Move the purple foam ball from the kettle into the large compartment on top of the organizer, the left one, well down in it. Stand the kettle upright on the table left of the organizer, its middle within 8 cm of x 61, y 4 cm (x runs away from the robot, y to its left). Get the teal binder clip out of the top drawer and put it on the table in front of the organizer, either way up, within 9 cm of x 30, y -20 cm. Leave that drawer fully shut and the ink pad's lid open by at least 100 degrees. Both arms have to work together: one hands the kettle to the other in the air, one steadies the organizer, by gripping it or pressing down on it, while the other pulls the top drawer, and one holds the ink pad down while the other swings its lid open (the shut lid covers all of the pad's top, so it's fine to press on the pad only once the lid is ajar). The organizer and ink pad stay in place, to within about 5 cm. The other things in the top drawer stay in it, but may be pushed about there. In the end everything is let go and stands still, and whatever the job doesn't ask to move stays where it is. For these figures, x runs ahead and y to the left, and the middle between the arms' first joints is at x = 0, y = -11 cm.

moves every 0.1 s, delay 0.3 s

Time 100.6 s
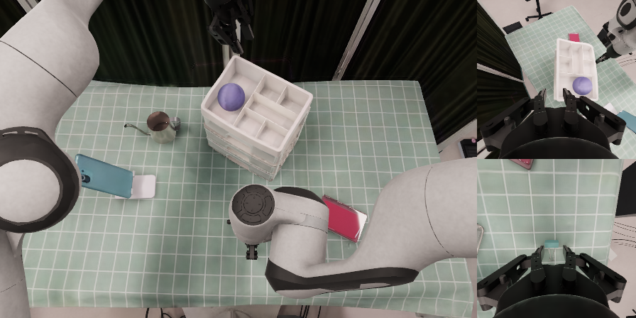C568 R508715283503600500497500400042e578570249 L502645378536591479450500414038e431605284

hold
hold
hold
hold
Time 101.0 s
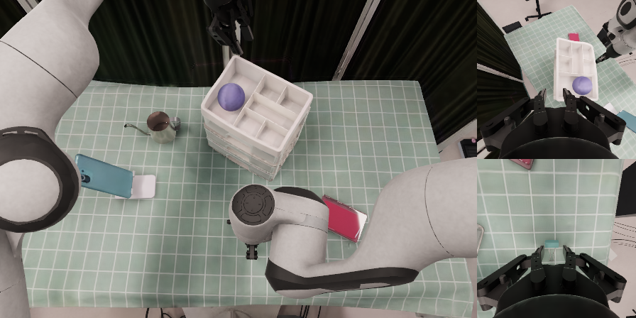C568 R508715283503600500497500400042e578570249 L501646378536591479450500414038e430605284

hold
hold
hold
hold
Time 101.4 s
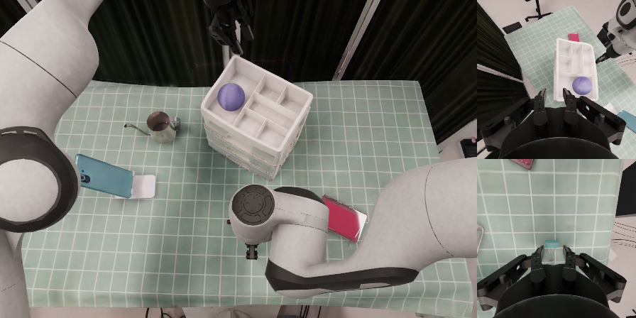C568 R508715283503600500497500400042e578570249 L502646377536591479450500414038e430605284

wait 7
R499492498 L500499493500498499462
R499484498 L500499485499497499462
R503469499499501500500 L498497469499495499466
R506474498 L494497464499495500476
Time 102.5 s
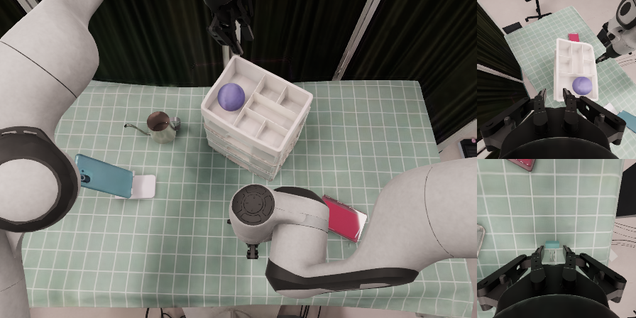C568 R508715283504600501497501400042e578569248 L502646378537591479450500414036e429604284

R511466498 L492496447499492500485
R511478496498500498500 L491499451498493501495
R528480498497504498540 L490502434497491501500
R546484500495508497540e533504461 L490505421496488500500
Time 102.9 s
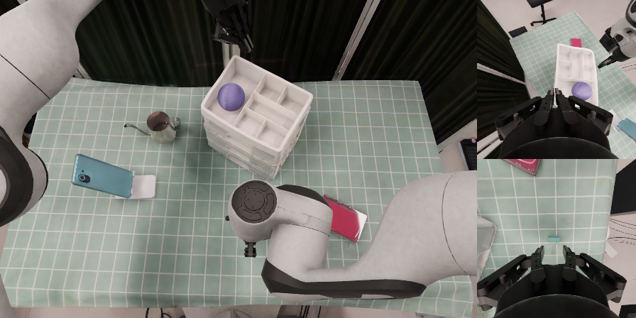C568 R507707284502600502495502400042e579566242 L503644374542589481454503411003e417600282

R565487503494512497540 L490505409496485499500
R574489505494515498530 L486508401495483500499
R576490505494516500521 L483512399495483500499
R575490504494516500512 L482516400495482500499
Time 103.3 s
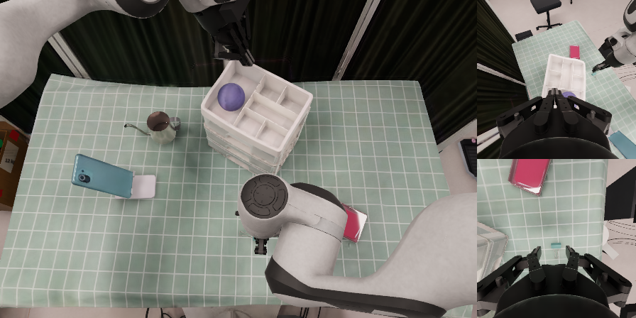C568 R517702286507600502490503401059e583563231 L504640359547587485462505408001e399591274

R573490504494516500500 L483518402494481500499
R573489507495516500500e527516461 L485518404494481499499
R567492509497515499500e521514470 L489521411494482498499
R562495510498514499500 L493524417494483496499
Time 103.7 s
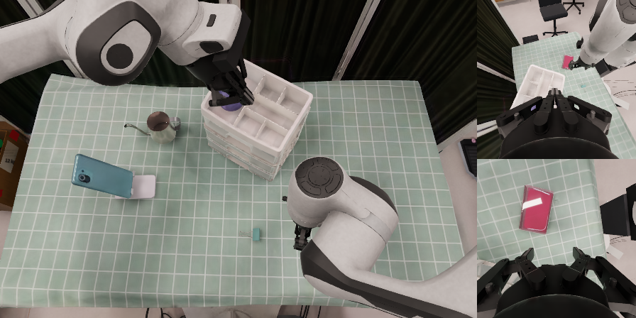C568 R542700289511599497473501404085e590564218 L503636332553584492476506403001e381580257

R541506507502509497500 L501535432493485494499
R525516504505504495500 L509544444493487492499
R509524502508502494500 L519558461493491489499
R499529502510501493500 L527568475494493487499
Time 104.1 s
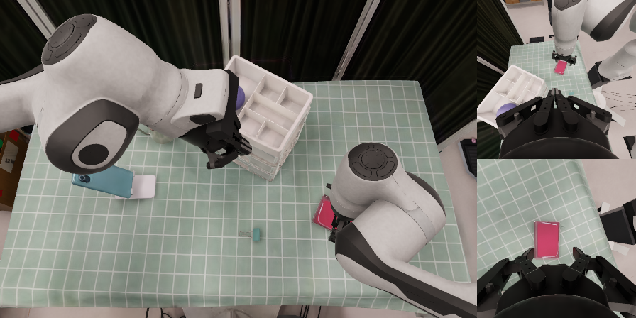C568 R563698291514599494457501410085e593565209 L502637307558582500492506400001e371574240

R496527501509501493500 L533578488495495486499
R496523501507501494500 L538584495496497486499
R498514502505501496500 L540585500497499487499
R499507503503501498500 L539584503499500489499
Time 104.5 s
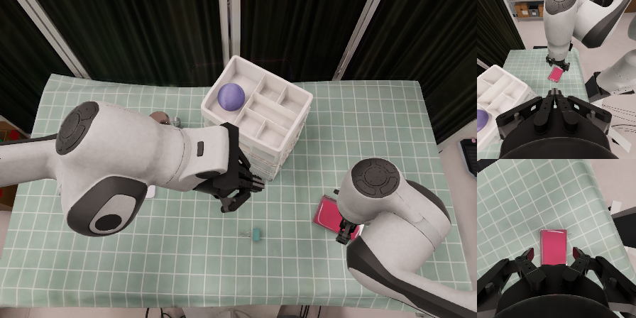C568 R568704292520598502455511411085e594565211 L509648295569573503501503400001e372575240

R500503503 L537578506499500492499
R500502502 L536572510499500494499
R499502502 L535567512499500496499
R498502502 L534565513
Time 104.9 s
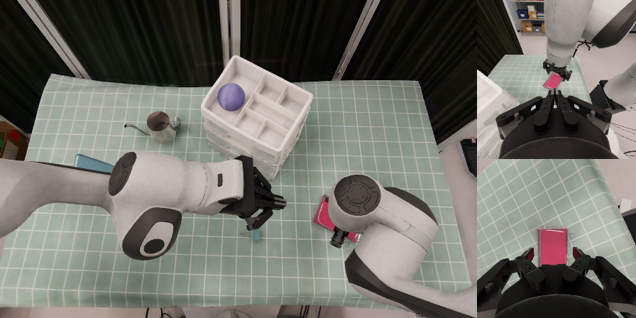C568 R568708292525597506456517412085e591564217 L523670292579561502502500400001e385581260

R498502502 L531563514
R499501502 L529561514
R500500503 L522552514
R501500503 L515544515
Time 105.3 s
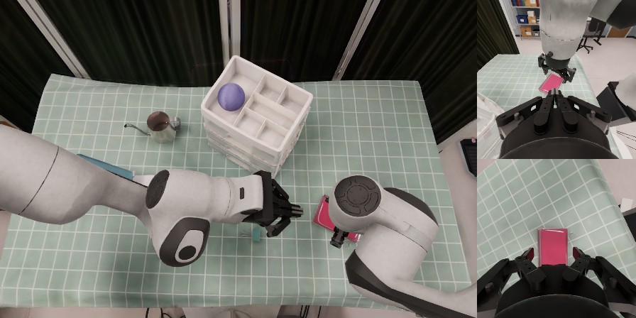C568 R568709292525597507456517412085e591564217 L533683291582557501501500400001e398591275

R501499503 L506534515501498502499
R501500501 L499527515501497503499
L494523515501497503499
L492521514501497504499
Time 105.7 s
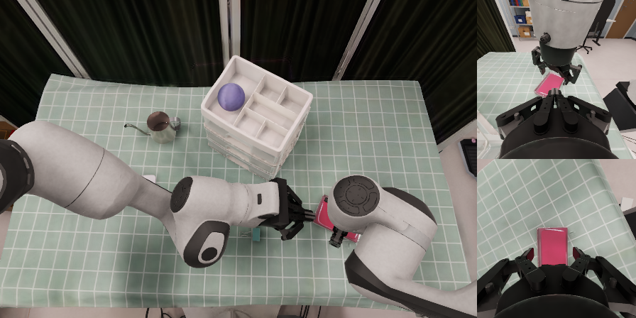C568 R567709292524597507455518412085e590564218 L543694291583555499500499400001e409601282

L492521513501498504499
L492521512501498504499
L494518510500498503499
L497511506
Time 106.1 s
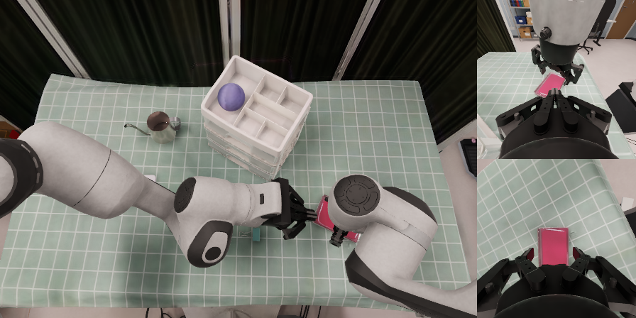C568 R568709292525597507455518412085e590564218 L544696292584555500501499400001e410603283

L500505503
hold
hold
hold
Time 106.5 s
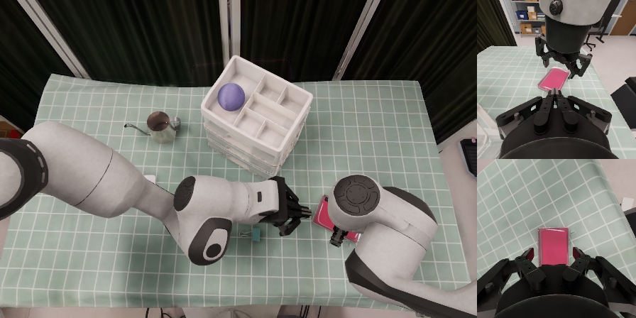C568 R568709292525597507455518412085e590564218 L542701295582558502502500400001e411603283

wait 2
R500504499
R500508499
R499512499
R498515500
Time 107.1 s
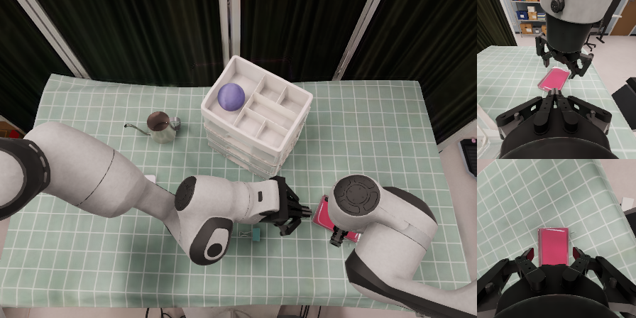C568 R568709292525597507455518412085e591564219 L542701295582557502503499400001e412604283

R498514502
R497514504
R497509505
R498506505
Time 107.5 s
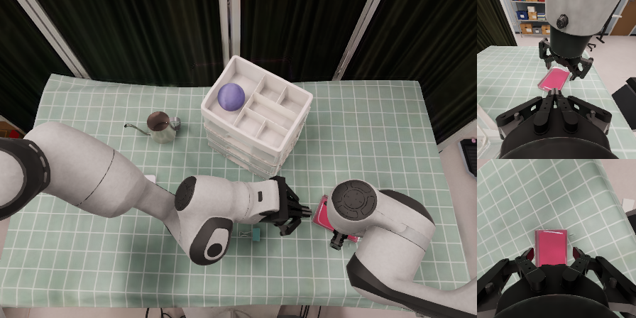C568 R568713291526596507456518412085e591565221 L542701295582557502503499400001e412604283

R499503506
R501502508
R502502509
R502502510
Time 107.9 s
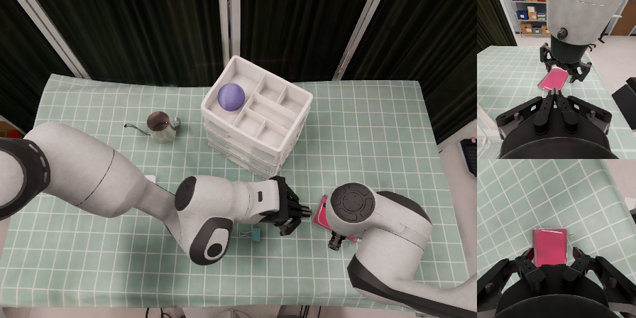C568 R568715291525597507456518412085e593567223 L542701295582557502503499400001e412604283

R501502508497501501500
R501503507495500502500
R501504505493500503500
R501505504491500504500
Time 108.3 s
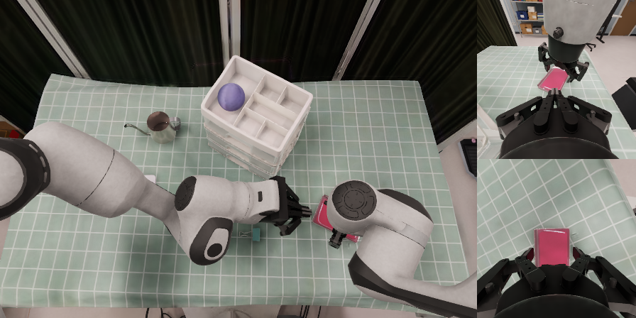C568 R569715292525597508455518412085e594568223 L542701295582557502503499400001e412604283

R501505503490500504500
R500505503490499504500
R500505503490499504500
R499505503490499505500
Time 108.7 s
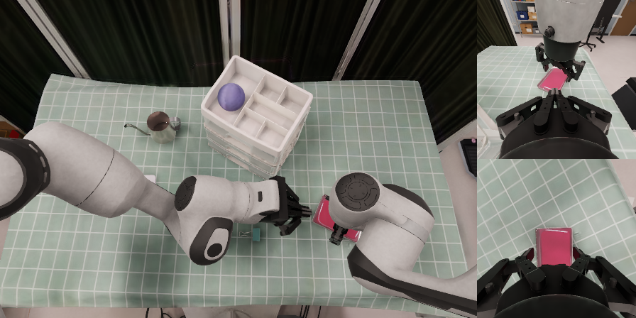C568 R569715294523597504454515412085e595569224 L542701295582557502503499400001e412604283

R499505503491499505500
R499505503491499505500
R499504502493499504500
R498503501494499503500
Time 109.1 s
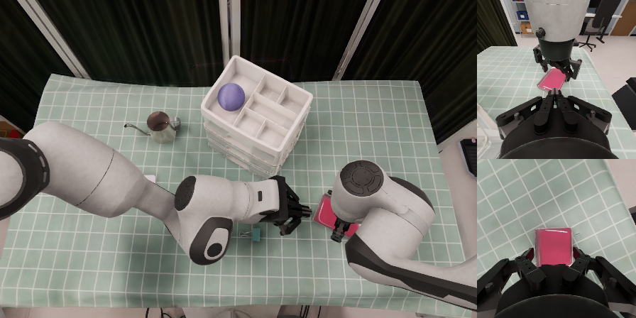C568 R570716294520598498454508412085e597571225 L542701295582557502503499400001e411604283

R498503500495499502500
R498502499496499502500
R498502499496499502489
R498501500497499502489
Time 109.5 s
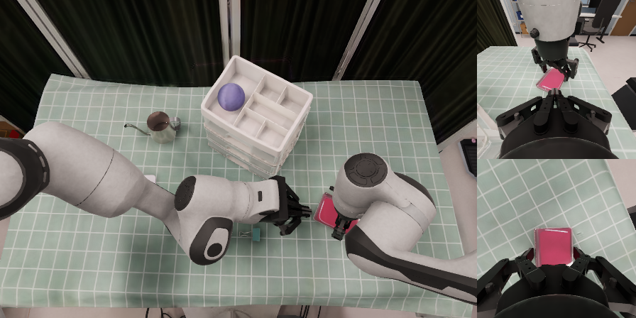C568 R570717295518598495454504412085e599573226 L542701295582557502503499400001e411604283

R499501501498500501492
R499501501499500501495
R499501500499500501495
R499501500500500501495
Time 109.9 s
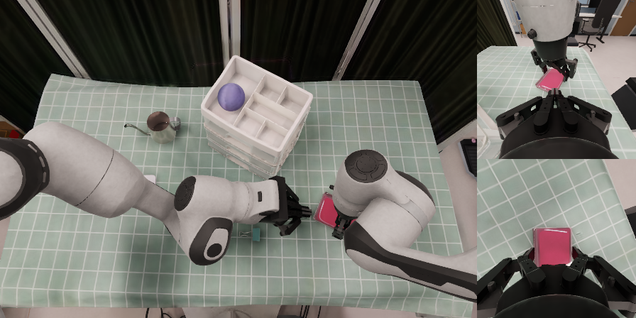C568 R570717295517598492454501411079e600574226 L542701295582557502503499400001e411604283

hold
hold
hold
hold
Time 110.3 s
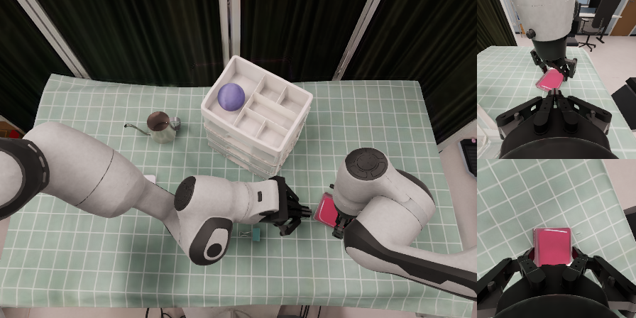C568 R570717295517598491454500411079e601574226 L542701295582557502503499400001e411604283

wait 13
R499500500497500502490
R499499500494500503490
R499497501488500507490
R499495501482500510490
R499494501479500512490
R499493501477500513490
R500494502477500513490
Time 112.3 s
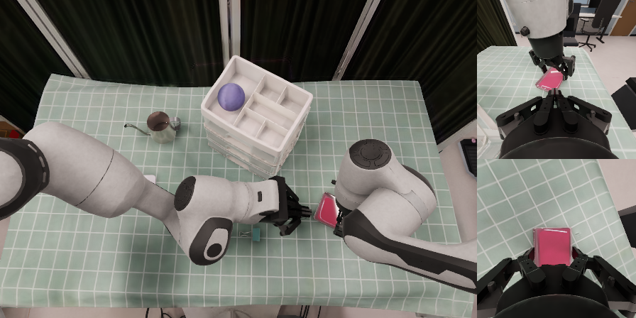C568 R570716295513598484454491411079e602576227 L542701295582557502503499400001e411604283

R500494504477500513490
R501495507477501513490
R502495509477501513490
R503496510478501512490
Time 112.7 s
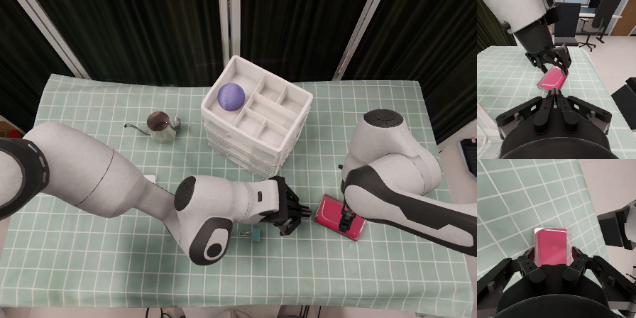C568 R570713294502592460458465417079e606582232 L542701295582557502503499400001e411604283

R503497511480502511490
R503499511485502508490
R503500510489502506490
R503502509495502503490
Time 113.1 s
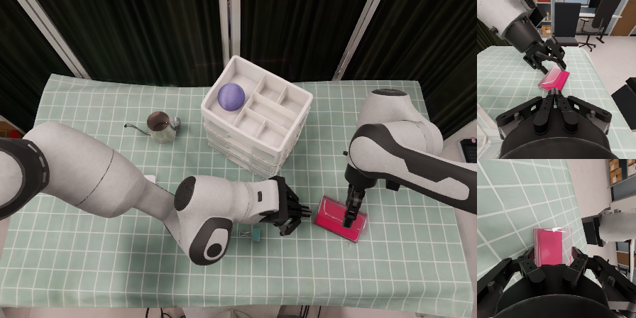C568 R570711294491578438465440429079e608591241 L542701295582557502503499400001e411604283

R502503508
R502504507
R502504507502502499490
R502504507503502499490
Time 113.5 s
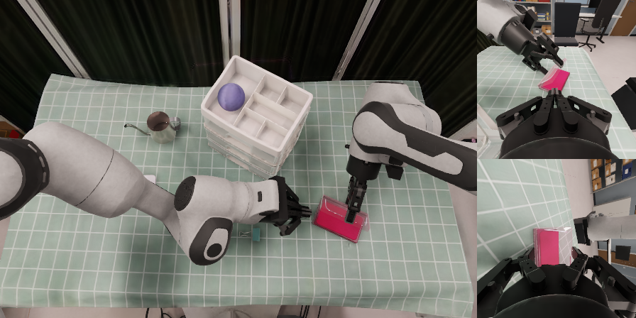C568 R570710295486568428470428438079e608598247 L542701295582557502503499400001e411604283

R502504507503502499490
R502504507503502499490
R502504507503502499490
R502504507503502498490
R502504506503502498490
R502504506503502498490
R502504506503502498490
R502504506503502498490
R501504506502501498490
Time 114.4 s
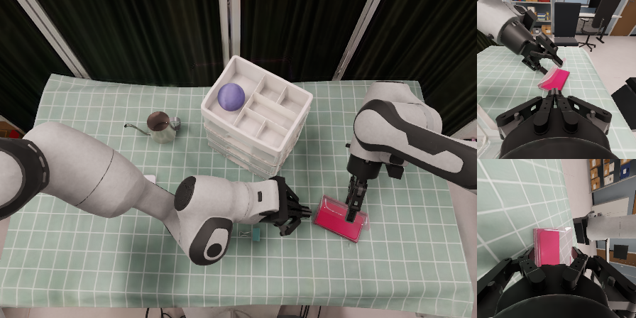C568 R570710295485567428470427438079e608599248 L542701295582557502503499400001e411604283

R501503505
R501503504
R501503504
R501503504
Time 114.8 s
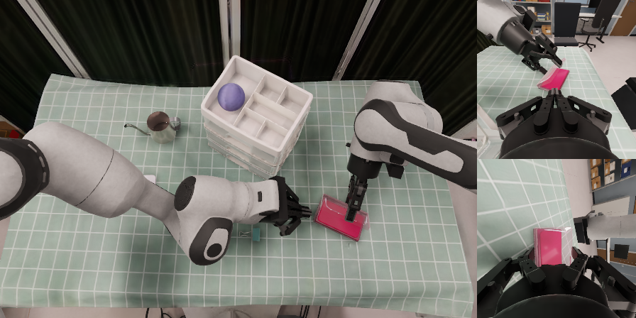C568 R570710296485568428469428438079e608599248 L542701295582557502503499400001e411604283

R501503504
R501503504
R501503504
R501503504
R501503504
R501503504
R501503503 L505503500
R501502502 L510506501
R501501502 L517511501
R500501501 L523515502
L527519504
L528522506
L527522507
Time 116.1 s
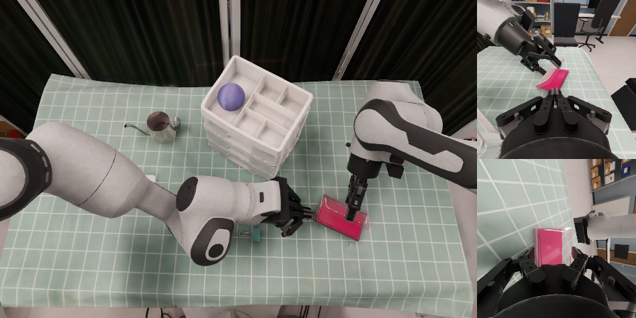C568 R570710296485568428469428438079e608599248 L544701294582557501502499400001e413605284

L525521508
L518518508
L511515508
L506513508
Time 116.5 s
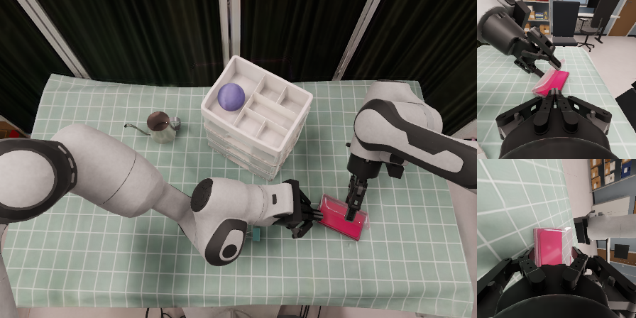C568 R570710296485568428469428438079e608599248 L550705294582557500501498400001e419608285

L504511508503498500499
R500501500502501499514 L503511507503499500499
R501501500502501499506 L503511507503499500499
R501501500502501499506 L503511506503499500499
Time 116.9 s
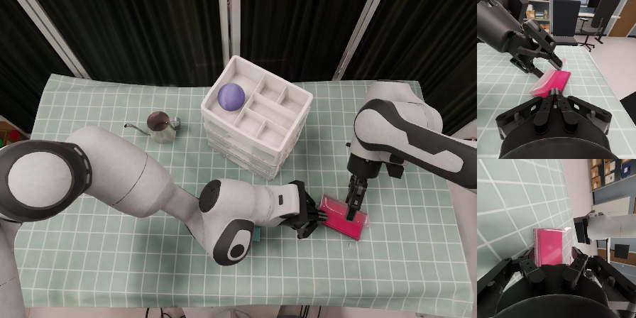C568 R570710296485568428469428438079e608599248 L553708294582557499501497400001e422612286

R501499498 L503511506503499500499
R501497497 L503510505504499500499
R501497497 L503509506504500500499
R502497498 L503509506504500500499
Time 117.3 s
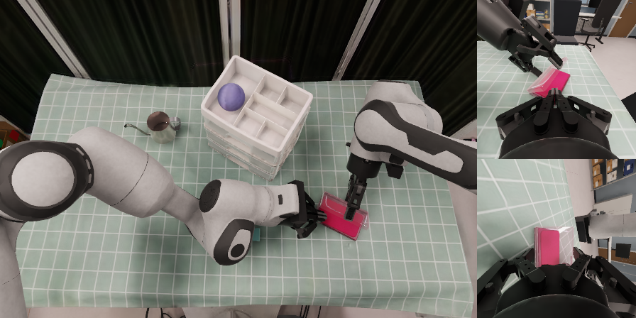C568 R570711297484569429469429437085e608599248 L553710294582557499502496400001e422613286

R502497498 L503508506504500500499
R502497498 L503508506504500500499
R502497498 L503507505504500500499
R502498497 L503506505504500500499
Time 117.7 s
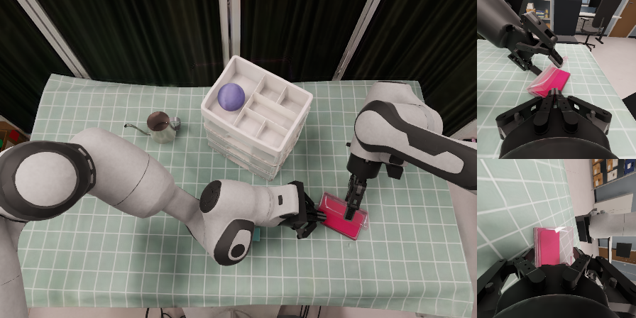C568 R570711297484569430468429437085e608599247 L553711294582558499502496400001e423613287

R502498497 L503506505504500500499
R502499498 L503506505505500500499
R502499498 L503505505504500499499
R501499499 L502505504e503507501
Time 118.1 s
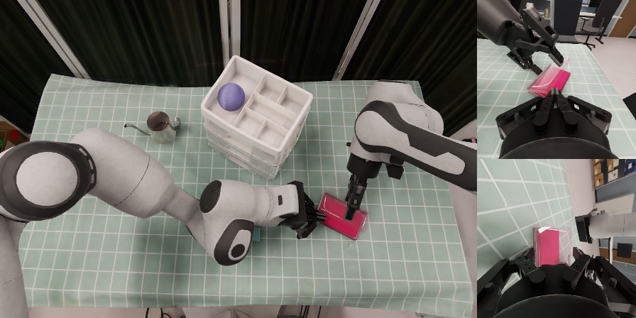C568 R570710297484570430468429437085e608599247 L553711294582558499502496400001e423614287

L501505503
L500505502
L499505502
L499505502
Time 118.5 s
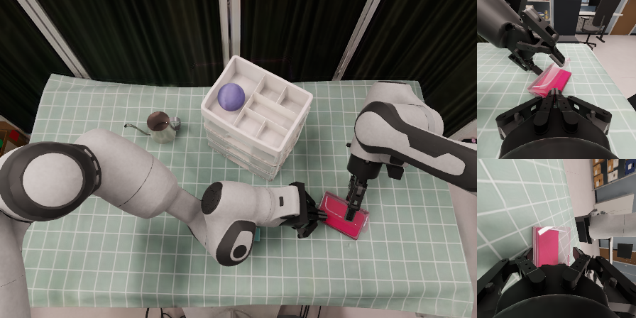C568 R570710296485570430468430437085e608598247 L554711295582557501502500400001e424614287

L499505502
L499505502
L499505502
L499505502
L499505502
L499505502
R500499499502501499500 L499505502
R500499498505502498500 L499505502
R499499496513504495500 L499505502
R499498495520506493500 L499505502
R499497494526507491500 L499505502
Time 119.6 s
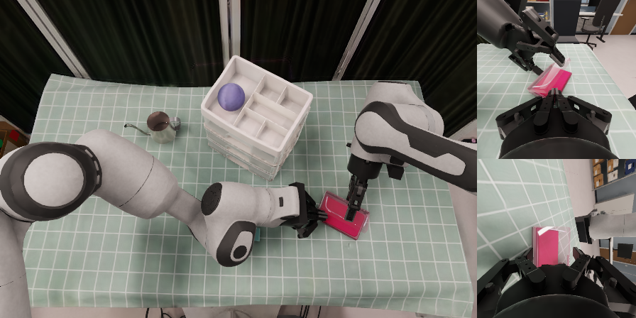C568 R570710296485570430467430437085e609598246 L554712295582557502502500400001e424615287

R500496492529508490500 L499505502
R500497492529507489500 L498505501
R499499492529505488500 L498505501
R498502495528503486500 L498505501
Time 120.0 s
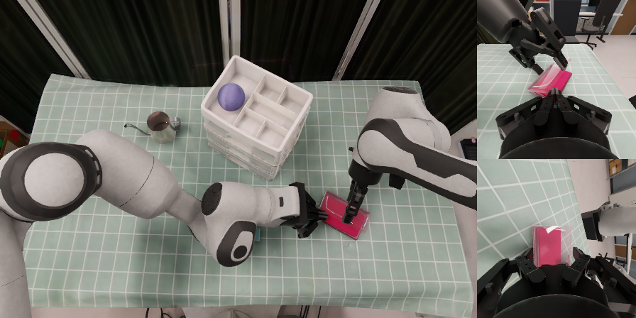C568 R570711296486582444459444428085e609591237 L555711295582557502502501400001e424615287

R498504498528501485500 L498505501
R498504500526500485500 L498505501
R498502502524500486500 L498505501
R499500503519500489500 L498505501
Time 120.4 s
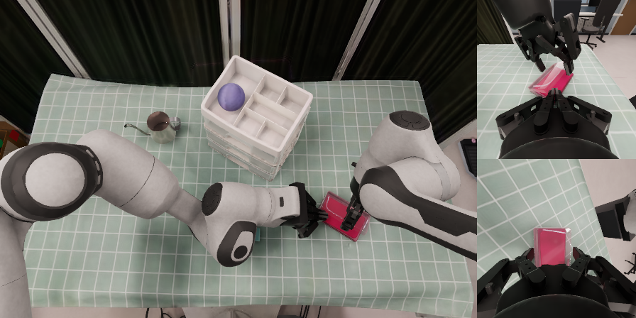C568 R571712295495595470449472419085e607581224 L555712295583556502502501400001e424615287

R500498504514500492500 L498505501
R502497504509500496500 L498505501
R502497506506500498500 L498505501
R506497512505500500500e495495500 L498505501
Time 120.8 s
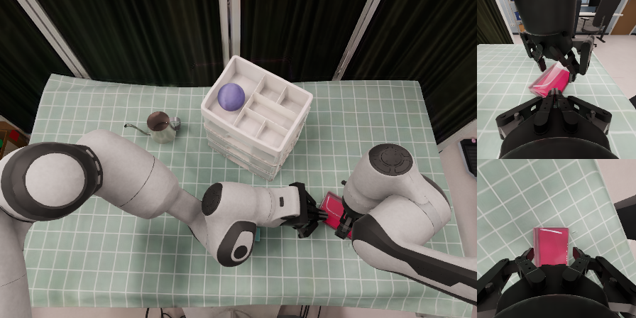C568 R570714294508599491447497415085e602574220 L555712295583556502502501400001e424615287

R509496517505500500500 L498505501
R511489522505500500500 L498505501
R512482526505500500500 L498505501
R512476529505499500500 L498505501
